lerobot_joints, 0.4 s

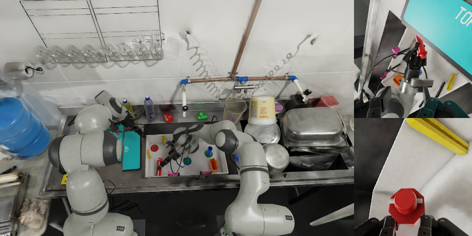R joints -4 76 31 -93 37 133 -75, 417 109 -132, -45 75 -47, 54 -20 -82, 33. L joints -7 22 9 -115 -38 111 -105, 520 192 142, -26 -53 -81, 71 47 -53, 58. Camera -122 16 1250, 56 -3 -83, -5 -100 0
{"right_j1.pos": -4.1, "right_j2.pos": 75.9, "right_j3.pos": 31.4, "right_j4.pos": -92.6, "right_j5.pos": 36.8, "right_j6.pos": 132.8, "right_j7.pos": -75.1, "right_grip.pos": 38, "left_j1.pos": -7.1, "left_j2.pos": 21.5, "left_j3.pos": 9.2, "left_j4.pos": -114.8, "left_j5.pos": -38.1, "left_j6.pos": 111.0, "left_j7.pos": -105.3, "left_grip.pos": 66}

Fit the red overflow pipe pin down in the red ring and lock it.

{"right_j1.pos": -5.3, "right_j2.pos": 76.9, "right_j3.pos": 31.2, "right_j4.pos": -92.3, "right_j5.pos": 42.5, "right_j6.pos": 129.5, "right_j7.pos": -63.1, "right_grip.pos": 0, "left_j1.pos": -7.1, "left_j2.pos": 21.5, "left_j3.pos": 9.2, "left_j4.pos": -114.8, "left_j5.pos": -38.1, "left_j6.pos": 111.0, "left_j7.pos": -105.3, "left_grip.pos": 66}
